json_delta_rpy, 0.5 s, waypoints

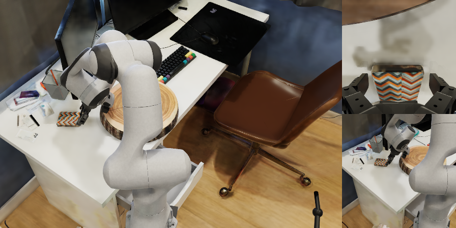R 426 418 31, -8 51 -86, -99 -16 0, 85. Camera -575 -172 1304, 64 11 -76, 18 -98 0

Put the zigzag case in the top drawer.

{"arm": {"position": {"x": -1.7, "y": 16.2, "z": -17.1}, "rotation": {"roll": 0.6, "pitch": -0.3, "yaw": -0.2}}}
